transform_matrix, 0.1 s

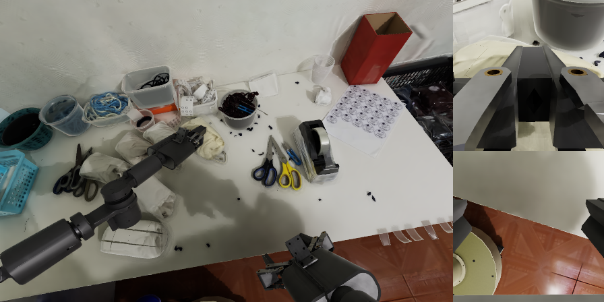R 448 -227 154, 32 20 -92, 52 -85 0, 76. L 802 26 79, 80 -34 -49, -40 -92 -1, 0. Camera 415 -149 651, 47 12 -87, 9 -99 -9
right matrix: 0.788 0.524 0.323 0.448 0.484 -0.851 0.201 -0.227 0.380 -0.002 -0.925 0.154; gripper: 0.076
left matrix: 0.445 -0.397 0.803 0.802 -0.198 -0.918 -0.344 0.026 0.873 -0.006 -0.487 0.079; gripper: 0.000

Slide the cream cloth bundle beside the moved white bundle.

right matrix: 0.788 0.525 0.323 0.448 0.484 -0.851 0.201 -0.227 0.380 -0.002 -0.925 0.154; gripper: 0.077
left matrix: 0.452 -0.397 0.799 0.801 -0.202 -0.918 -0.342 0.024 0.869 -0.007 -0.495 0.081
